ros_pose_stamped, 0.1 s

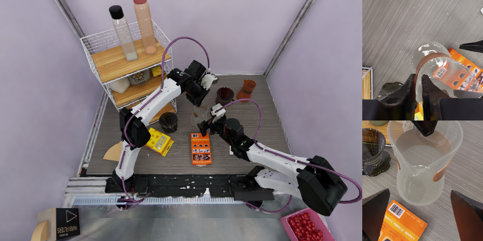R 285 -93 154, 80 54 -26, 57 -82 3, 86. L 360 -58 200, 26 -48 -84, -82 -57 7, 6. Camera -112 15 855, 49 2 -87, -1 -100 -3
right_pose: {position: {x: 0.2854, y: -0.0931, z: 0.1538}, orientation: {x: -0.755, y: -0.243, z: -0.585, w: 0.172}}
right_gripper: {position: 0.0862}
left_pose: {position: {x: 0.3595, y: -0.0582, z: 0.2000}, orientation: {x: 0.856, y: -0.434, z: 0.232, w: 0.160}}
left_gripper: {position: 0.0061}

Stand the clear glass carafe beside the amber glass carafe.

right_pose: {position: {x: 0.3115, y: -0.0767, z: 0.1820}, orientation: {x: -0.728, y: -0.218, z: -0.625, w: 0.180}}
right_gripper: {position: 0.0861}
left_pose: {position: {x: 0.3596, y: -0.0582, z: 0.1999}, orientation: {x: 0.856, y: -0.434, z: 0.232, w: 0.160}}
left_gripper: {position: 0.0000}
